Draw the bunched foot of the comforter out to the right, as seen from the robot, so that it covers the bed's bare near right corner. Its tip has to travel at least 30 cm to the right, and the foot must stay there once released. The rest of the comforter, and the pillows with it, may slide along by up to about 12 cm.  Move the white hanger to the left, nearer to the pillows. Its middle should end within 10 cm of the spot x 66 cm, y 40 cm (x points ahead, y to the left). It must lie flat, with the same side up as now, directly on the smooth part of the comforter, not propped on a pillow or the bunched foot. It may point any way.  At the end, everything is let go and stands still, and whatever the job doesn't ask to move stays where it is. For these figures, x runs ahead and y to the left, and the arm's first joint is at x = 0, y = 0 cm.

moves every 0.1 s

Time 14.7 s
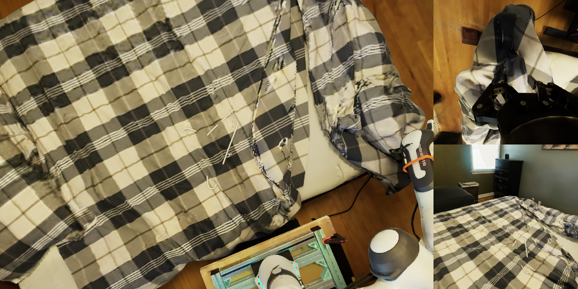C588 R686769259500600499418499442056e611650182

R487409492
R487432492
R491458493
R496480495
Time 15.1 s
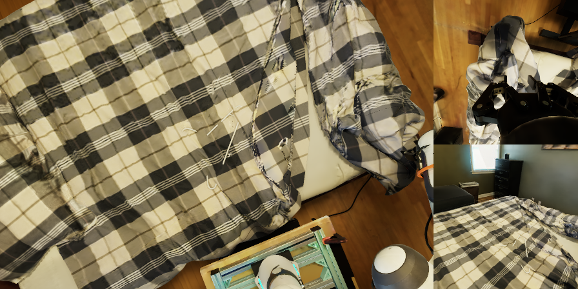C588 R682750258500600499419499442056e606639178

R500493497
R503496499
R505493502
R506492503502502499500
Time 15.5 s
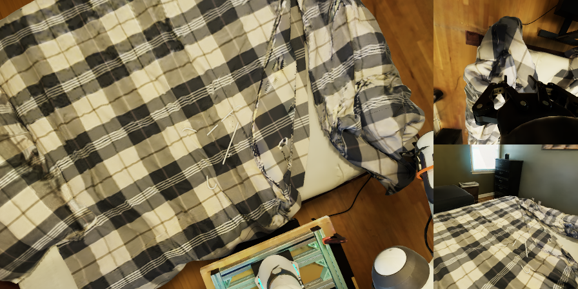C588 R681751256499600498418498442056e605638177

R505492504
R504494504
R503497503
R502500503
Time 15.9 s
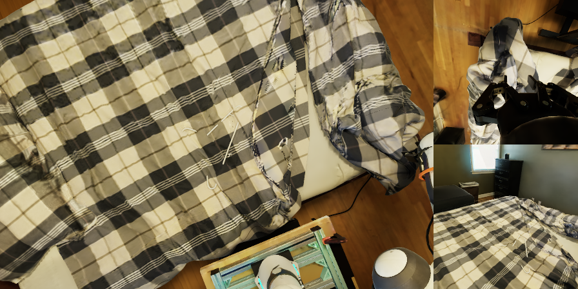C588 R682748256500600499418500443056e605637177

R501501503
R500502502
R500502502
R500502502
R500502502
R500502502
R501502502
R501502501
R501502501
R501501501
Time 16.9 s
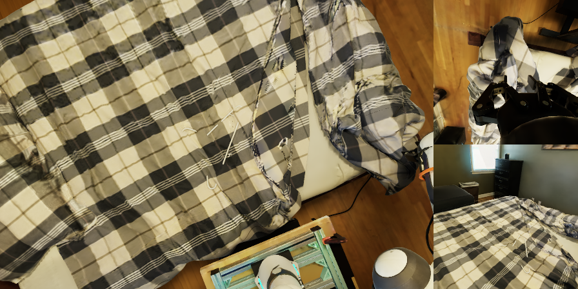C588 R682749257500600500418500443056e605637177

hold
hold
hold
hold
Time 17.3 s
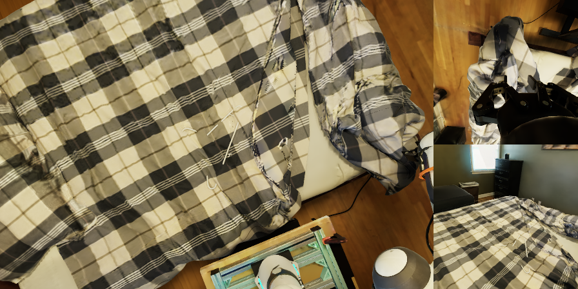C588 R683749257500600500418500443056e605637177

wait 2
R498501501e500500500
R492503505500501500500e498500502
R483505511500503500500e494499505
R472509518500505500500e490499508
R459512525499507500500e485498512
